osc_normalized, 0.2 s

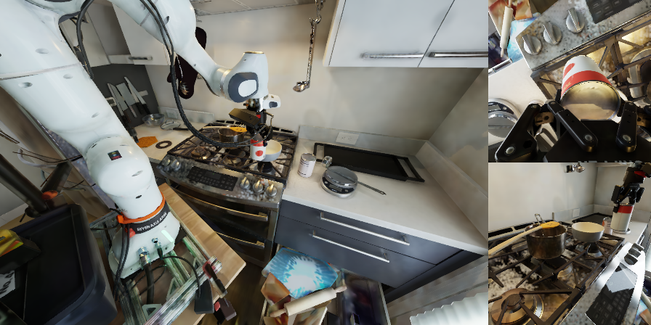R 495 -69 220, 14 0 -99, 11 99 2, 75. Camera -13 -456 570, 58 56 -59, 68 -73 -2

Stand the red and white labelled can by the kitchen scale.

[0.059, -0.165, -0.045, -0.003, 0.000, -0.056, 0.21]
